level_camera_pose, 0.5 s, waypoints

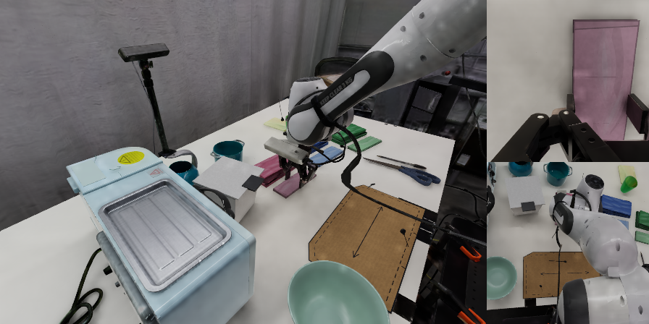R 172 509 653, 0 100 0, -68 0 73, 55. Camera 523, 0 55 84, 100 0 0
R543627413500600500432500573055

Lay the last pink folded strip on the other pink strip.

R543627413500600500432500573016
